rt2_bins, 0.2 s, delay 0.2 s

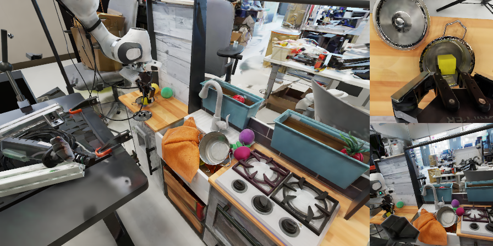R 618 258 136, 0 1 -100, -8 100 1, 30. Camera 238 -545 633, 50 63 -60, 79 -62 1

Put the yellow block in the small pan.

0 128 128 128 128 128 128 127
